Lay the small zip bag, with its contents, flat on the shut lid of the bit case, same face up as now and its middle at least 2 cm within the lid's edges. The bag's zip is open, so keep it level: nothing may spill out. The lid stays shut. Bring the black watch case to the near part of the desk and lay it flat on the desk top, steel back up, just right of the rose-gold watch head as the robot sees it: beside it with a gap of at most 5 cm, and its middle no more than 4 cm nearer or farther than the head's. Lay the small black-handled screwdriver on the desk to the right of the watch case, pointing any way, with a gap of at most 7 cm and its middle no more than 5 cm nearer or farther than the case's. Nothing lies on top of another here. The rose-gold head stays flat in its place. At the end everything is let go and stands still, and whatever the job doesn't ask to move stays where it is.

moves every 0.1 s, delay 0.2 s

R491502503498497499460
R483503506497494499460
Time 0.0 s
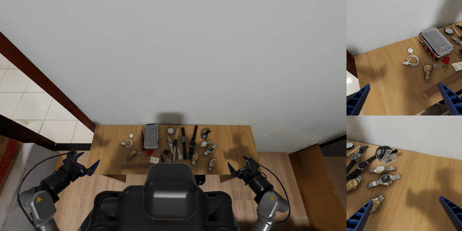C563 R591751300470556577594501535101e575725194 L388725298534559574592496461101e388715197

R468505512495489497462
R459507515493486496481e528487514
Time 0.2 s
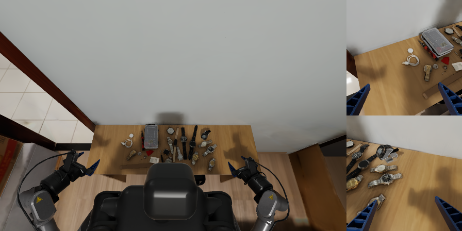C563 R589752300469558575593502537078e576724195 L388725298534559574592496461101e388715197

R446507519493482495492e536484523
R441511519491481493500
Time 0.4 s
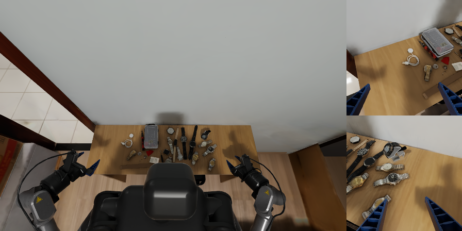C563 R583753303464562570590502544054e580723197 L388725298534559574592496461101e388715197

R436511520492480493500
R434510519494480492500
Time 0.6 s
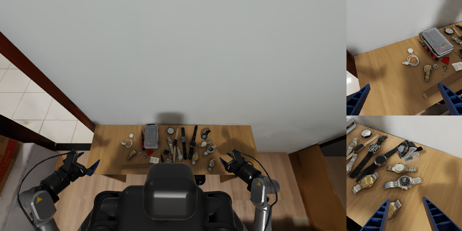C563 R572756307459567561584502555050e587720202 L388725298534559574592496461101e388715197

R434510515494481492500e525491564
R433509512495481493500e519490571
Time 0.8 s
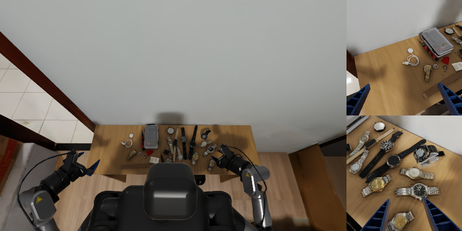C563 R559759311455573551576502565049e594719213 L388725298534559574592496461101e388715197

R434511509496482492500
R434512506496483492500
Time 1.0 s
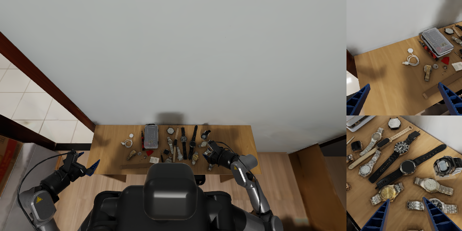C563 R546761315453578541567502574049e599718226 L388725298534559574592496461101e388715197

R432511503497484493500
R431511501498485494500e470505569
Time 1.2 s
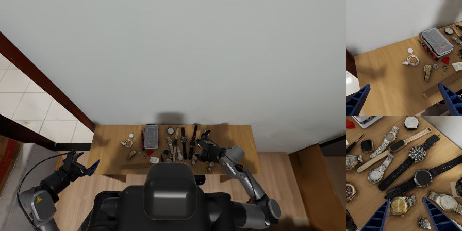C563 R533764316453582532558501581049e599719240 L388725298534559574592496461101e388715197

R431511497498486494500e464503564
R435513494498486493500
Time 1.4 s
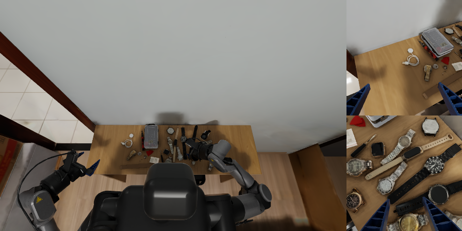C563 R520767317455586525550501587049e594721254 L388725298534559574592496461101e388715197

R433513489498486494500
R434513486499488494500
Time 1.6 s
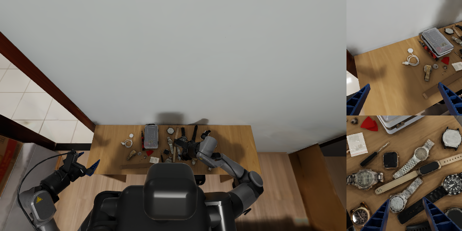C563 R507771316457588519542501591049e587723267 L388725298534559574592496461101e388715197

R437513483499490495500e447498536
R440514481499490495500e449493532
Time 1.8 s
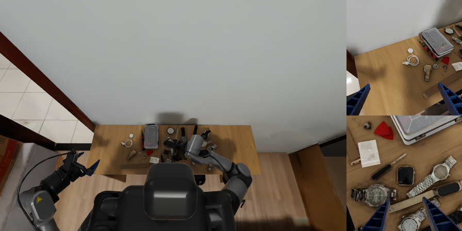C563 R494774315460591514534501594049e576725276 L388725298534559574592496461101e388715197

R452512486500491495500
R458509487500494497500
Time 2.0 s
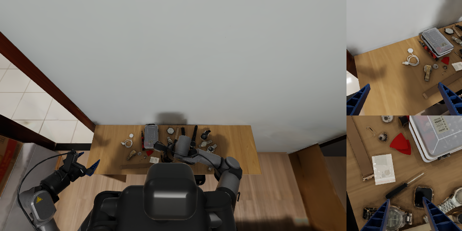C563 R481777311462592510528501596049e565725282 L388725298534559574592496461101e388715197

R471506491500496498500
R479504492500497499500e483486514
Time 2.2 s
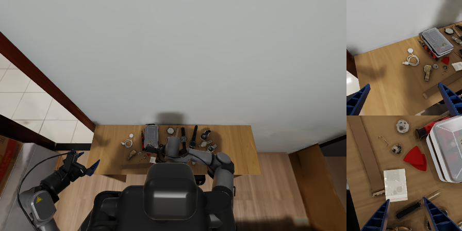C563 R471779309464593508522501597049e556725286 L388725298534559574592496461101e388715197

R490502498e494485513
R499500502
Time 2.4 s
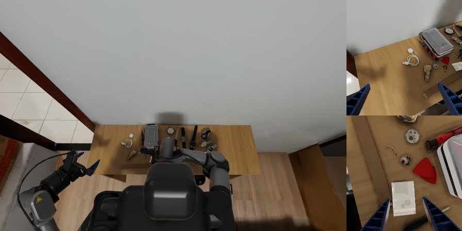C563 R466781307465593506520501598049e551724288 L388725298534559574592496461101e388715197

R501501502
hold
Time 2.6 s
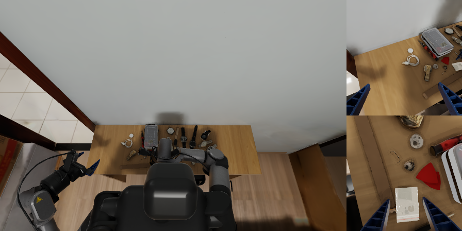C563 R464781306465594506519501598049e550722290 L388725298534559574592496461101e388715197

hold
hold
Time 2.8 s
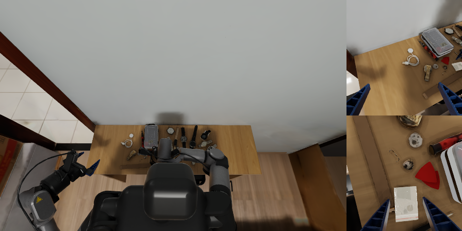C563 R464781307465594507519500598049e550722290 L388725298534559574592496461101e388715197

hold
R502504499496500500500
R504508499492500501500
R504510501494501501500e507491506
R503512501496501500500e506489507
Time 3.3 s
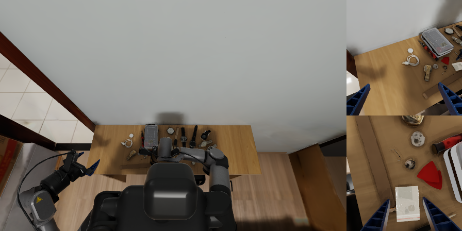C563 R464782306465594503518504598049e551721291 L388725298534559574592496461101e388715197

R503509502
R502507502
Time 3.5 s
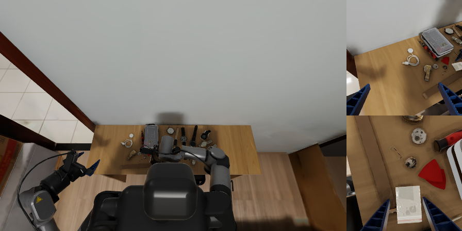C563 R465784306464593499519509598049e552720291 L388725298534559574592496461101e388715197

R501504501
R501502500e502495503
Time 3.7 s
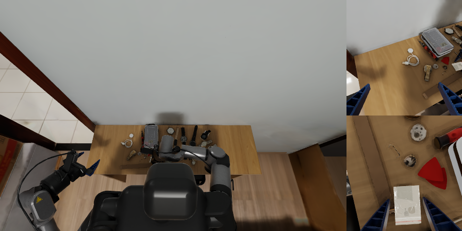C563 R465786306464593498519509598049e552719292 L388725298534559574592496461101e388715197

Re502495503
hold
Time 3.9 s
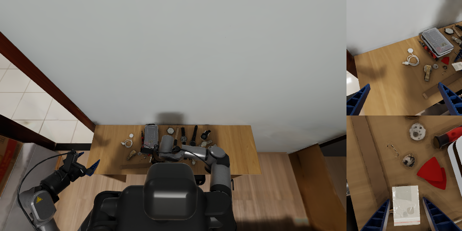C563 R465786306464593498519509598049e552719292 L388725298534559574592496461101e388715197

hold
hold
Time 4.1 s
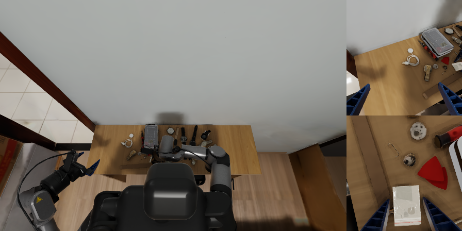C563 R465786306464593498519509598049e552718293 L388725298534559574592496461101e388715197

R500500500500500500495
R500499500500500500495
R500499500500500500494
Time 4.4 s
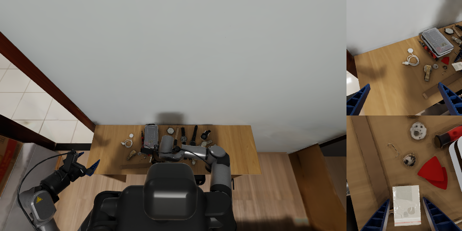C563 R465786306464593498519509598048e552718293 L388725298534559574592496461101e388715197

R500499500500500500494e502495503
R500500501500500500494e502495503
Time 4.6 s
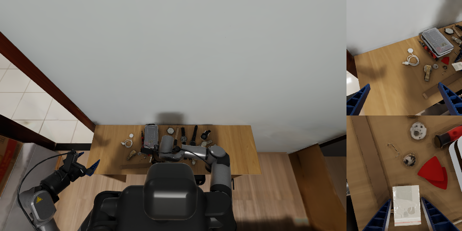C563 R465786306464593498519509598044e552718293 L388725298534559574592496461101e388715197

R500500501500500500494
R500500500500500500494
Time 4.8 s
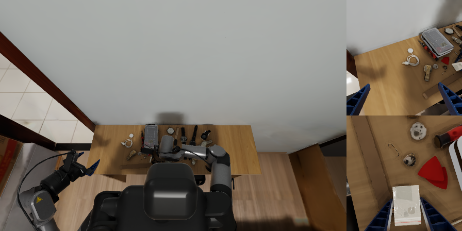C563 R465786306464593498519509598040e552717293 L388725298534559574592496461101e388715197

R500500500500500500494
R500500500500500500495
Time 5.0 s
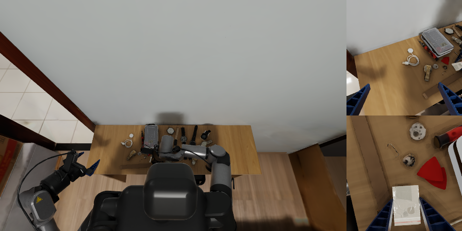C563 R465786306464593498519509598039e552717293 L388725298534559574592496461101e388715197

R500494501500500500507
R499489502
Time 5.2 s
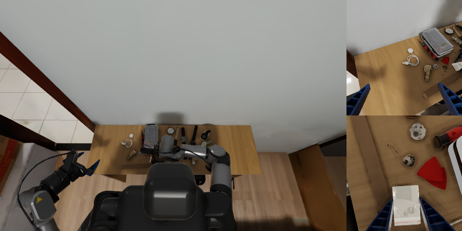C563 R465786306464593498519509598038e552717294 L388725298534559574592496461101e388715197

R498479506
R497472508e500478512
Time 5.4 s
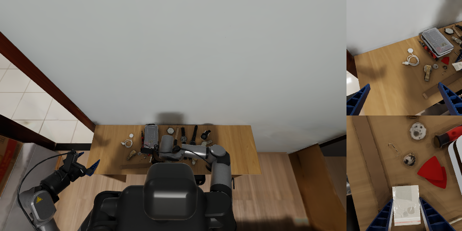C563 R465785306465594498519510598038e552716294 L388725298534559574592496461101e388715197

R494466517503500501500e496471516
R492464525505500500500
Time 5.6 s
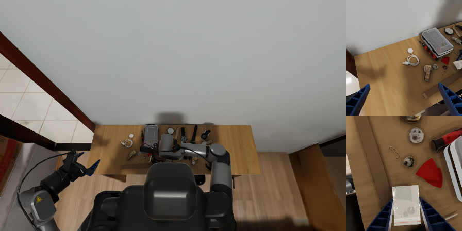C563 R465781307465593497519510598038e552713296 L388725298534559574592496461101e388715197

R488474538504500499500
R483484548504500500500
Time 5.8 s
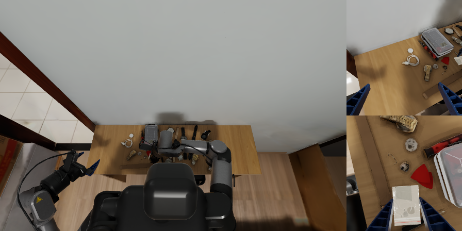C563 R464774311465594499519508598038e551708298 L388725298534559574592496461101e388715197

R483494548504501500500
R483498543503500500500e473484505
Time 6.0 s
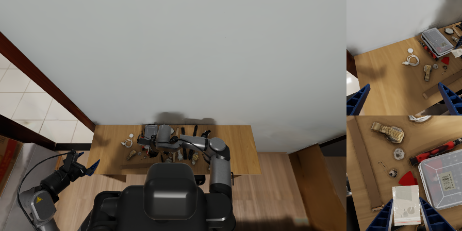C563 R462770319465594501519505598038e548704301 L388725298534559574592496461101e388715197

R486501536502500500500e474485503
R489502534503501499500
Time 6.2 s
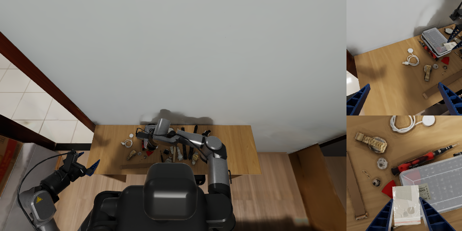C563 R459769329465594504519503598038e542702302 L388725298534559574592496461101e388715197

R492508523
R493512514
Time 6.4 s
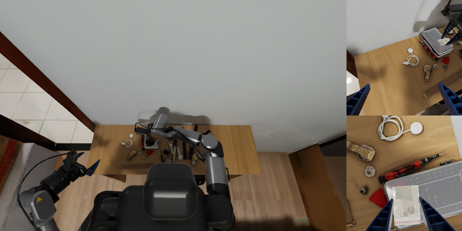C563 R457769337466594505519501598038e538699302 L388725298534559574592496461101e388715197

R496511506
R498509501
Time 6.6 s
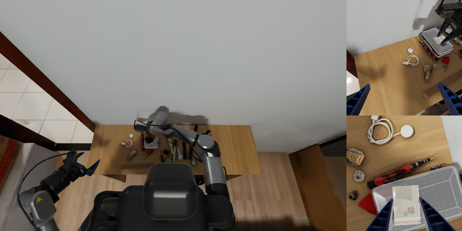C563 R456771341466594506519500598038e534699302 L388725298534559574592496461101e388715197

R499505499
R500504499
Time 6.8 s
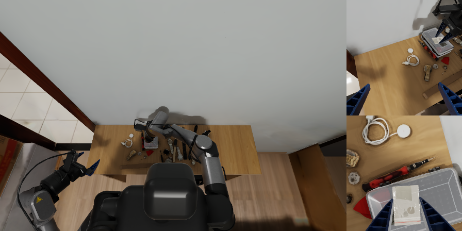C563 R455773342466594507520500598038e532699302 L388725298534559574592496461101e388715197

R499502499
R499501499
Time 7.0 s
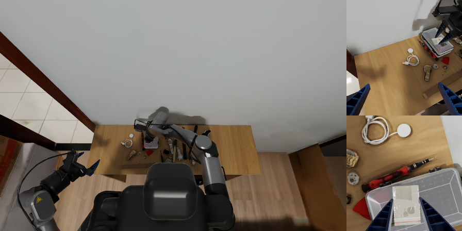C563 R455774342466594506520500598038e532700301 L388725298534559574592496461101e388715197

hold
hold
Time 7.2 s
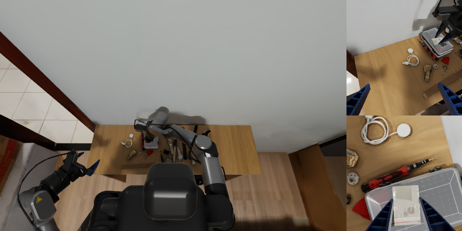C563 R455774342466594506520500598038e532700301 L388725298534559574592496461101e388715197

R500501499500500500522
R500500499500500500522
R500494500500498500513
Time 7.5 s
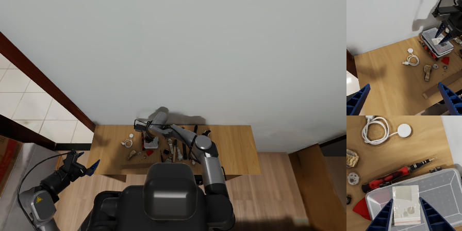C563 R455774342466594506519500598042e532700301 L388725298534559574592496461101e388715197

R501488500500496499500
R508485502500486496500
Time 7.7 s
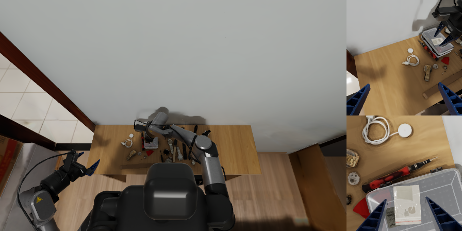C563 R455774342466594506519501598058e532700301 L388725298534559574592496461101e388715197

R515486504500476493500
R519489505501473491500
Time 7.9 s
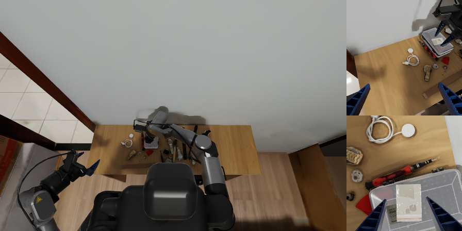C563 R456772341467595503512501599059e531698302 L388725298534559574592496461101e388715197

R520492504502471491500
R522495504503470491500e487482500
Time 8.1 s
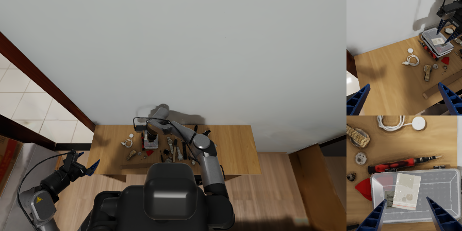C563 R460770342473596497492501600059e528695302 L388725298534559574592496461101e388715197

R523497505504470491500e492483500
R525497508507470491500
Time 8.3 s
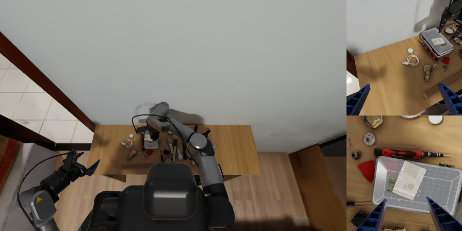C563 R464769342480598493469501595059e525692302 L388725298534559574592496461101e388715197

R524498506507470492500
R524500507507469493500
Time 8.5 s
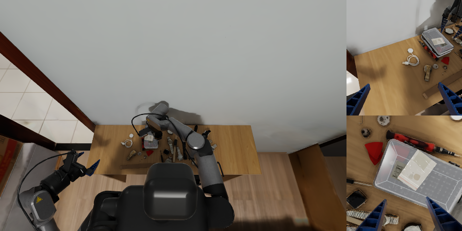C563 R469769342488599493448500586059e523689302 L388725298534559574592496461101e388715197

R524502509508469493500
R523504510508469494500
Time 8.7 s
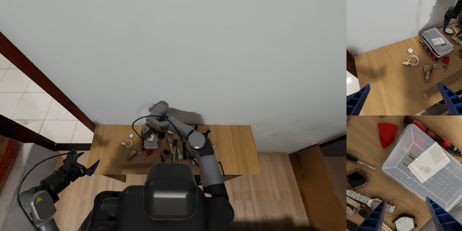C563 R474769343495600496430500571059e525689302 L388725298534559574592496461101e388715197

R522506511508469496500e524488506
R521509513509470497500e527488506
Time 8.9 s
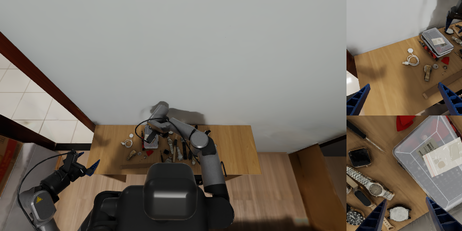C563 R479769345501600501415500552059e529688303 L388725298534559574592496461101e388715197

R522508516511470497500
R517509515510469499500
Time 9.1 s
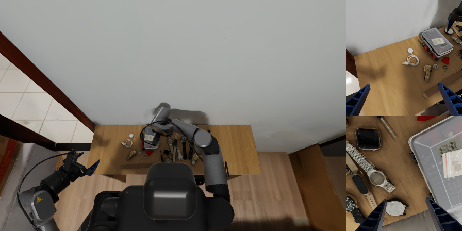C563 R483771347502600507405500531059e534686304 L388725298534559574592496461101e388715197

R516512514509469500500
R515514515509470501500
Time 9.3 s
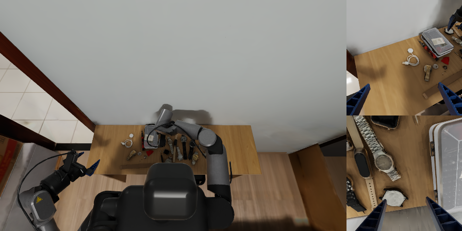C563 R486773351501599516400500508059e540685305 L388725298534559574592496461101e388715197

R514515515509470502500
R512513512507475502500
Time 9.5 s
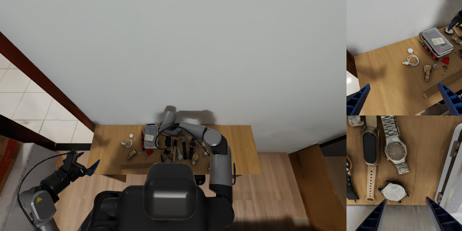C563 R489775354496597523401500484059e546685305 L388725298534559574592496461101e388715197

R511511510505480502500
R506506506503490502500
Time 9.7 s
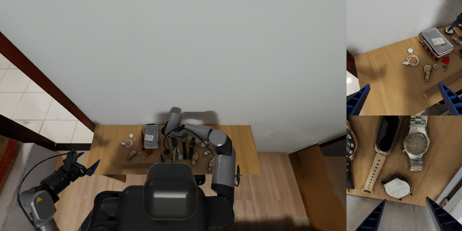C563 R491778357489595528407500463059e552687304 L388725298534559574592496461101e388715197

R504503501e507506498
hold
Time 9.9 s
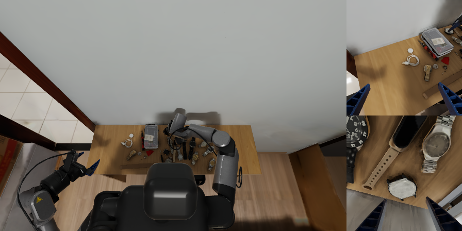C563 R492779359484594529413501451059e555688303 L388725298534559574592496461101e388715197

hold
hold
